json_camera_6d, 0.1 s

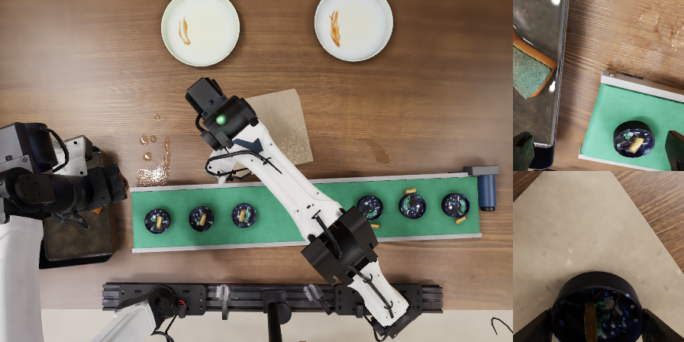R -39 -68 724, 1 2 100, -89 -46 2, 56. L -300 39 611, 1 2 100, 95 -31 0, 82. Camera 749, 0 -1 -100
{"right": {"position": [-0.039, -0.068, 0.724], "rotation": [-0.456, 0.890, -0.012, -0.890, -0.456, 0.016], "gripper": 0.056}, "left": {"position": [-0.300, 0.039, 0.611], "rotation": [-0.309, -0.951, 0.023, 0.951, -0.309, 0.001], "gripper": 0.082}}

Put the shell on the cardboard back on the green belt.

{"right": {"position": [-0.039, -0.068, 0.704], "rotation": [-0.470, 0.883, 0.000, -0.883, -0.470, -0.005], "gripper": 0.045}, "left": {"position": [-0.300, 0.039, 0.611], "rotation": [-0.308, -0.951, 0.024, 0.951, -0.308, 0.001], "gripper": 0.083}}
